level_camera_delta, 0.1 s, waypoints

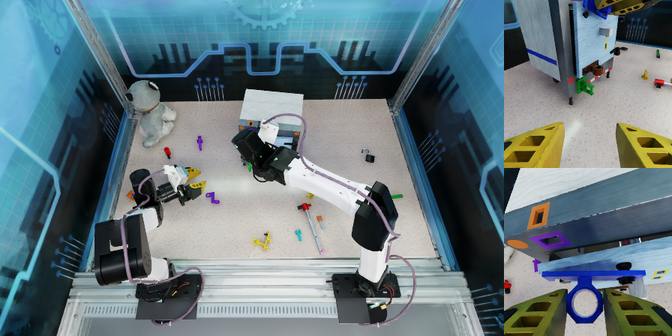R 0 761 536, -11 60 79, 93 34 -13, 24. L -179 835 459, 84 14 52, 52 -1 -85, 38. Camera 984, -1 86 51, 100 1 0

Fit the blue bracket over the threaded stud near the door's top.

R502502512500499500476 L500500500500499501499
